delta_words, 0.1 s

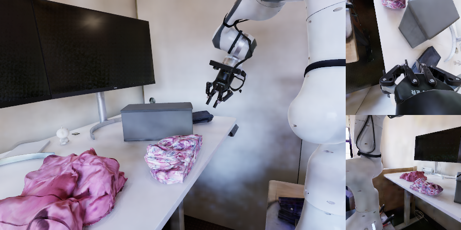R 174 178 957, -49 86 -15, -75 -33 58, 34. Camera 291, -1 23 97, 100 4 0

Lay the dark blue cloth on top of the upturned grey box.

R right 10 away 38 tipaway 5 ccw 12 tipright 6 open 10
